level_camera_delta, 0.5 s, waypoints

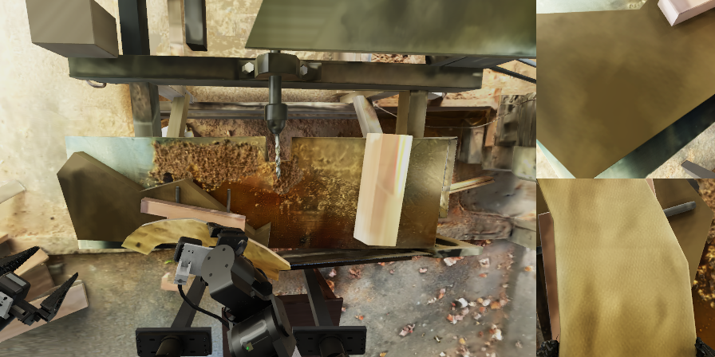R -126 513 -221, -59 79 17, 33 4 94, 61. L -427 464 -256, 37 81 45, 80 -4 -60, 93. Camera 637, 1 99 -17, 100 -1 0

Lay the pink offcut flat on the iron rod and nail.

R466536511504495500483 L474485495501486503501
